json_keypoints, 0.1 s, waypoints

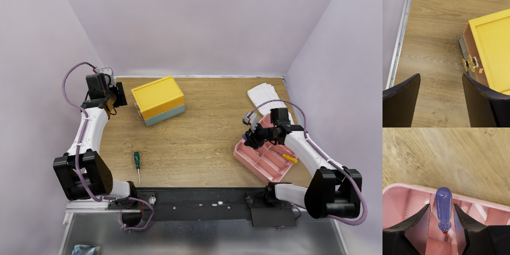R 258 -228 88, 35 58 -74, 85 -53 -1, 33. L 414 385 208, 80 15 -59, 18 -98 0, 60. Camera -111 44 854, 50 -1 -87, -1 -100 0
{"right": {"points": [215.7, -297.5, 176.1, 235.8, -214.4, 87.9, 280.4, -242.2, 87.5]}, "left": {"points": [317.9, 366.7, 278.1, 420.8, 345.3, 207.7, 406.3, 423.9, 208.0]}}

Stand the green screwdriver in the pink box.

{"right": {"points": [211.2, -298.6, 205.1, 231.3, -215.8, 116.5, 276.7, -243.9, 116.7]}, "left": {"points": [317.7, 366.5, 278.1, 420.8, 344.9, 208.2, 406.4, 423.3, 208.2]}}
